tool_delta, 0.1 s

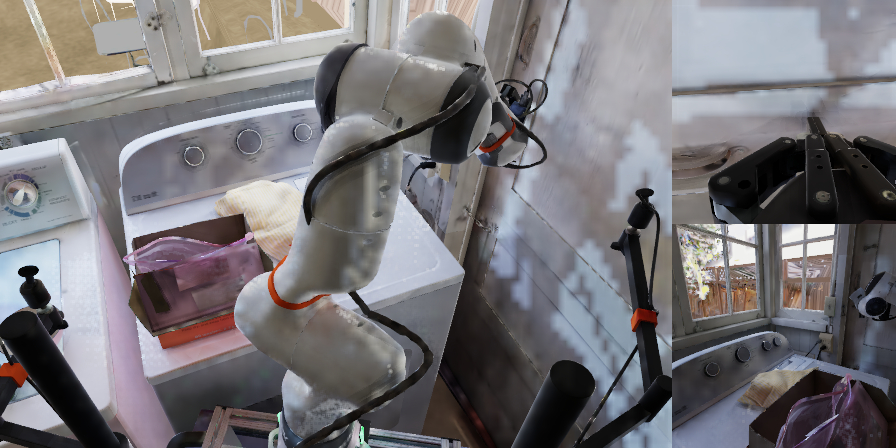R 428 595 1044, 76 11 65, -10 99 -4, 0. Camera 892, 0 68 73, 100 0 0

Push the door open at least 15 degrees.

R511501510497499500500
